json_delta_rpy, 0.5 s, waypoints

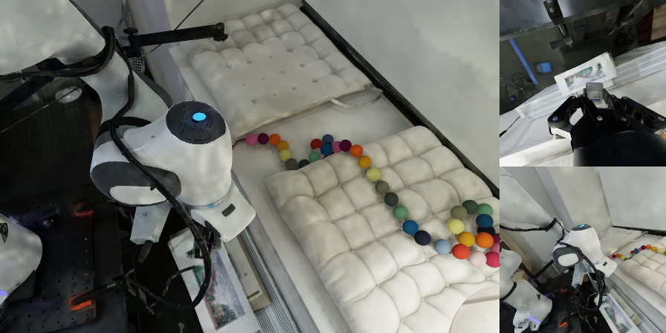R 387 -66 240, -5 2 -100, 25 97 1, 41. Camera 394 -369 897, 15 56 -81, 97 -26 0

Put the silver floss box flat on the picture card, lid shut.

{"arm": {"position": {"x": 11.9, "y": -1.2, "z": -124.4}, "rotation": {"roll": -1.2, "pitch": -3.2, "yaw": 14.3}, "grip": 0.00}}
